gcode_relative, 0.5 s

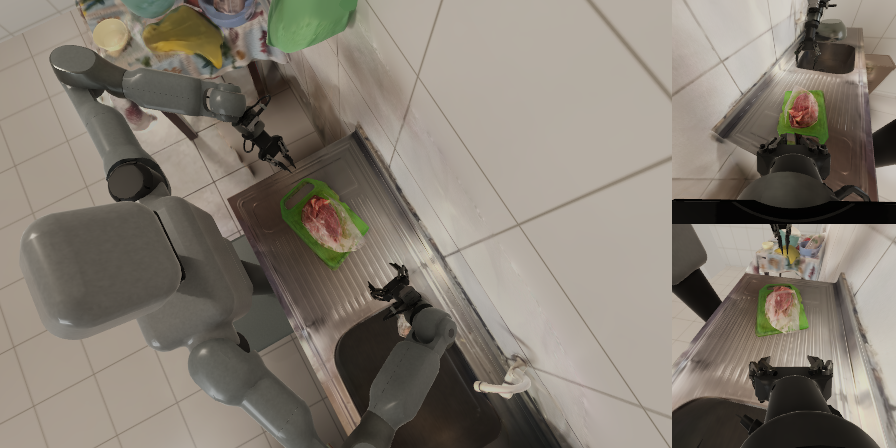R 426 -225 204, -9 58 -81, 98 19 3, 89. L 340 196 264, 28 -60 -75, -92 -39 -3, 20. Camera 295 -212 1365, 7 16 -98, 88 -48 -1

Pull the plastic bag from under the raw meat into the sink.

T1 G91 G1 X1.8 Y91.2 Z4.7 A-4.9 B0.1 C19.3 S89.0
T2 G91 G1 X10.4 Y-62.7 Z-24.1 A2.5 B2.3 C-10.6 S0.0
